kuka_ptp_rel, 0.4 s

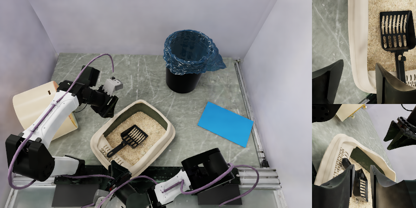R joints 111 112 51 60 63 -53, 7 142 173, 68 73 -1, 45 -41 80, 26. L joints -16 76 65 -55 22 25, 247 179 174, 25 -46 -85, -73 -67 15, 50. Camera -182 -1 965, 51 -3 -86, -1 -100 3

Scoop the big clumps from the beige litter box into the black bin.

R: PTP_REL {A1 -0.13, A2 0.57, A3 0.11, A4 0.55, A5 -0.02, A6 -0.43}
R: GRIP(26.3)
L: PTP_REL {A1 -0.05, A2 0.20, A3 -0.02, A4 0.16, A5 0.00, A6 0.02}
L: GRIP(49.6)
